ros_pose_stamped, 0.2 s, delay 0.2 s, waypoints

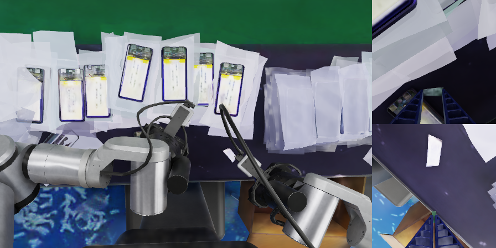R 75 -245 66, -2 13 -99, 73 -68 -10, 5. L 199 -7 66, 17 -15 -97, -55 -83 3, 28. Camera 290 -15 839, -8 -5 -100, -2 -100 5
right_pose: {position: {x: 0.0751, y: -0.2446, z: 0.0662}, orientation: {x: -0.916, y: -0.396, z: -0.015, w: 0.062}}
right_gripper: {position: 0.0049}
left_pose: {position: {x: 0.1985, y: -0.0073, z: 0.0663}, orientation: {x: 0.952, y: -0.283, z: 0.105, w: 0.049}}
left_gripper: {position: 0.0275}

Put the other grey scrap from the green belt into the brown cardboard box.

right_pose: {position: {x: 0.0345, y: -0.2738, z: 0.0462}, orientation: {x: -0.916, y: -0.397, z: -0.010, w: 0.062}}
right_gripper: {position: 0.0000}
left_pose: {position: {x: 0.1783, y: -0.0169, z: 0.0283}, orientation: {x: 0.948, y: -0.302, z: 0.093, w: 0.031}}
left_gripper: {position: 0.0000}
